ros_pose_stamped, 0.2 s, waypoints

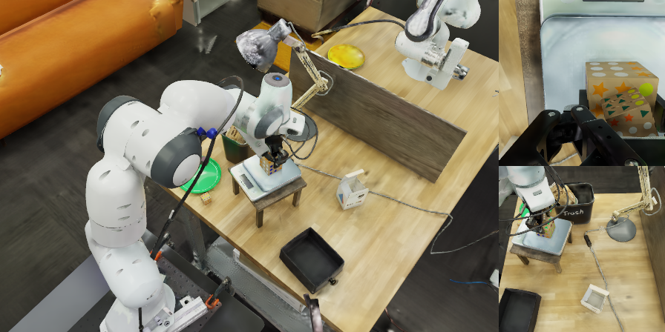R 559 -21 217, -1 0 -100, 34 94 -1, 56. Camera -133 -480 1295, 47 37 -80, 62 -78 0
pose: {position: {x: 0.5595, y: -0.0209, z: 0.2168}, orientation: {x: -0.175, y: -0.985, z: 0.002, w: 0.005}}
gripper: {position: 0.0556}

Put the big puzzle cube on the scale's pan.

pose: {position: {x: 0.5621, y: -0.0221, z: 0.2160}, orientation: {x: -0.175, y: -0.985, z: -0.002, w: 0.001}}
gripper: {position: 0.0160}
